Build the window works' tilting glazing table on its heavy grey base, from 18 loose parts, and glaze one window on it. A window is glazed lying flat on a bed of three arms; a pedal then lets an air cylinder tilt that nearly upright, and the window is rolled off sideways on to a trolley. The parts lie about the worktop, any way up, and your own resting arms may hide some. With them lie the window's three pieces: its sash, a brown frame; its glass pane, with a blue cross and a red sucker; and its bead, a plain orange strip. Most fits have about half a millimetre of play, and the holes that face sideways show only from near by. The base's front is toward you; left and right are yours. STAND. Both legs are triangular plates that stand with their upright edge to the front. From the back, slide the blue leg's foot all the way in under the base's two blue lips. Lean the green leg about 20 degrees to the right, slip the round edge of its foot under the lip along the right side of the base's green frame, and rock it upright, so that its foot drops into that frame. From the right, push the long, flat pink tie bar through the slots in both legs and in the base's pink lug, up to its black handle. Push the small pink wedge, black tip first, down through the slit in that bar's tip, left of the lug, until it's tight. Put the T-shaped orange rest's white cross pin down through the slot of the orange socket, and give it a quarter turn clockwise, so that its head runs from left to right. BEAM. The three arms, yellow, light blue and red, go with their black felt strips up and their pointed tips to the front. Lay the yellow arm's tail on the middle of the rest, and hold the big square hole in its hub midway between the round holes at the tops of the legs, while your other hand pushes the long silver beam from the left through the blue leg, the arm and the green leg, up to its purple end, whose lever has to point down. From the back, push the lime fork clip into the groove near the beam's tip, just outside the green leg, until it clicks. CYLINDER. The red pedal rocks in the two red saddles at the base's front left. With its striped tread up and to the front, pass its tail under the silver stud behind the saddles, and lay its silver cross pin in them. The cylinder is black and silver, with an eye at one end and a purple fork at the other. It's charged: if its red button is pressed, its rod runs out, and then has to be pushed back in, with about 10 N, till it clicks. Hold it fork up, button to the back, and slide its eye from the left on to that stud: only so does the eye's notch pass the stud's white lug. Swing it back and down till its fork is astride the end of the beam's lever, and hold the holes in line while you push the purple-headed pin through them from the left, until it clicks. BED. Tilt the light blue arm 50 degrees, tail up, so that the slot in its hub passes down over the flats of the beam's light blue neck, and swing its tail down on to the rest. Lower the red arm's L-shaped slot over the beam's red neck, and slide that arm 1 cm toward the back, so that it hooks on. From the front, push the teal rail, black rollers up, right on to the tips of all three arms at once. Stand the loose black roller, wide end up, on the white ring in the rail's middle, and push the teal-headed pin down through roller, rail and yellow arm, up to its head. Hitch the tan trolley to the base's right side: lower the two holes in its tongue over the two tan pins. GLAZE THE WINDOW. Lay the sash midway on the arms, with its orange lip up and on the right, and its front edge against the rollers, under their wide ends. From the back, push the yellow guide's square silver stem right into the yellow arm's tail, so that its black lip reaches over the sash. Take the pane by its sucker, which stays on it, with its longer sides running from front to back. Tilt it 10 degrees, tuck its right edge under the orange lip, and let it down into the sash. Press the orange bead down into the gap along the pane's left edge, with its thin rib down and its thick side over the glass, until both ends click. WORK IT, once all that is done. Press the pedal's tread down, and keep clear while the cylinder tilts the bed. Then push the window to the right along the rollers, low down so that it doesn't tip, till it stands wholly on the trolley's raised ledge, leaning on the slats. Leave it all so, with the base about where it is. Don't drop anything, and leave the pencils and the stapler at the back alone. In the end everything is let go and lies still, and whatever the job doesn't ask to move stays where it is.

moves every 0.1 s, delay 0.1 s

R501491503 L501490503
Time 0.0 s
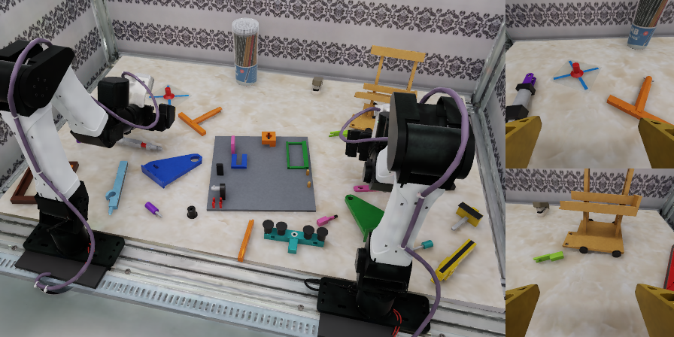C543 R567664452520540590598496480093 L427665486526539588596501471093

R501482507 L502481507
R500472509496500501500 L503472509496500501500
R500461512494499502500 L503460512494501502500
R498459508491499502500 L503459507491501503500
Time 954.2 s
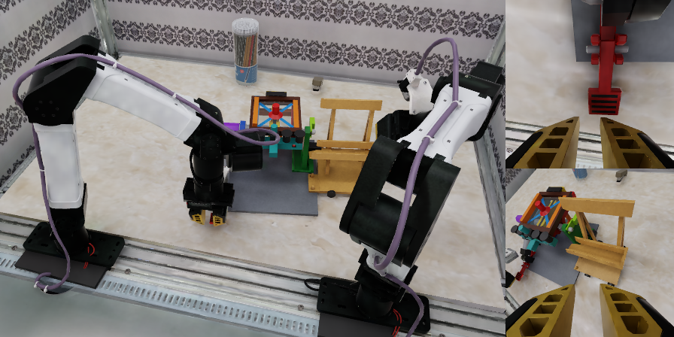C543 R556632419461564566592526529022 L470679401495600495600504492018

L511491510505498494500
L508491507503499496500
L507491504502500496500
L505493502501500497500
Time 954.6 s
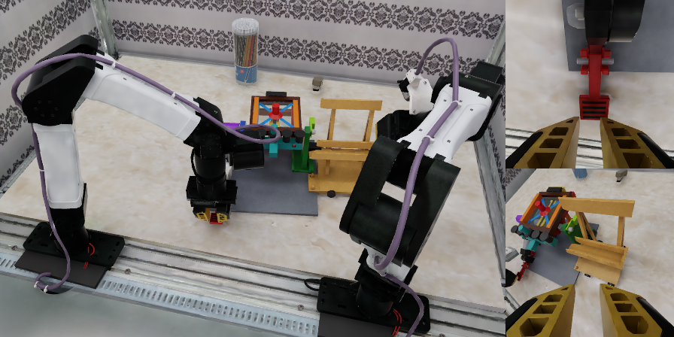C543 R556632419461564566592526529022 L472678403499600499600501493018

L501496501
hold
hold
hold
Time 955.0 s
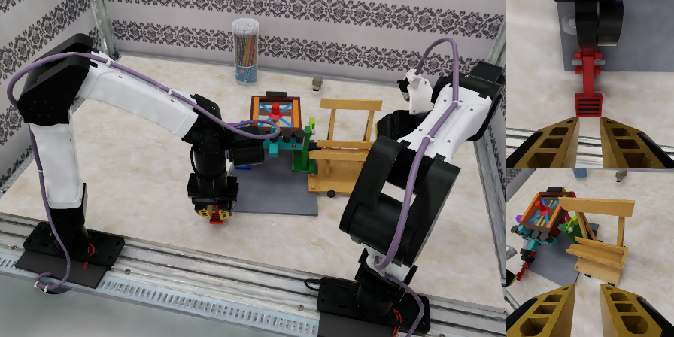C543 R556632419461564566592526529022 L473677403501600500600499493018

L499504501500500501482
L499507502500500501482
L499510503
L498513504
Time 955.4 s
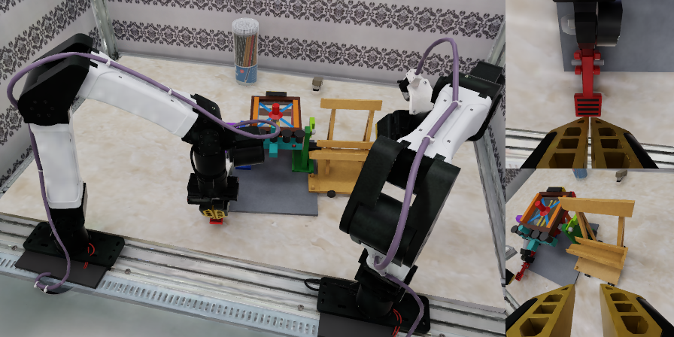C543 R556632419461564566592526529022 L473677403501600500600499493000

L495516503
L492519501500500504500
L489520499499501506500
L487520498499501507500
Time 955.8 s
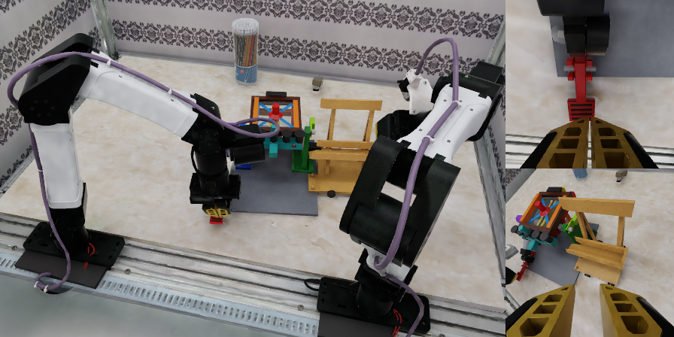C543 R556632419461564566592526529022 L475677404504600501600496494000

L487520498499501507500
L488517498499501506500
L491514499499501505500
L491514499499501505500
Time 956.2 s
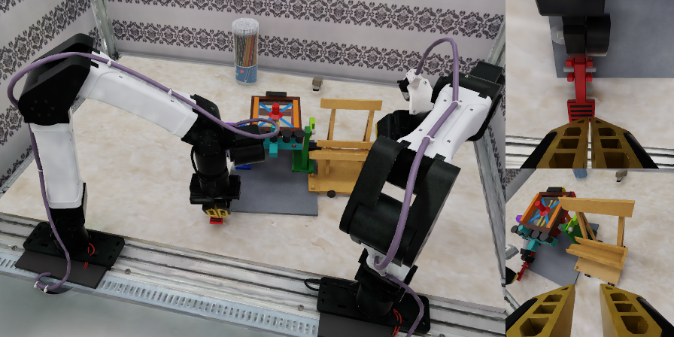C543 R556632419461564566592526529022 L475677404505600501600495494000

L491514499499501505500
L491514499499501505500
L491514499499501505500
L491514499499501505500
L491513499499501505500
L492511499499500504500
L496505499
L497503500
